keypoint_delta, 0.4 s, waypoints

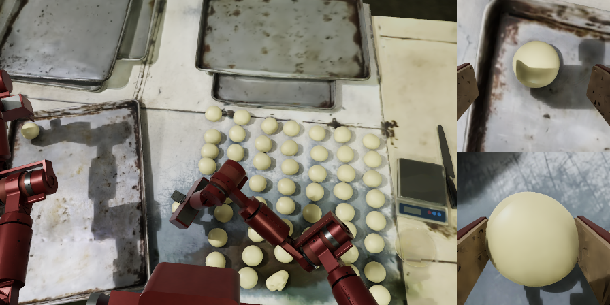R -124 1064 368, -37 91 21, 50 0 86, 49. L -667 1021 641, -10 96 26, 94 1 35, 74. Camera 1114, 2 89 46, 100 -2 0

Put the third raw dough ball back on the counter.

R501526500502500505499500496 L499500500506500501497500499
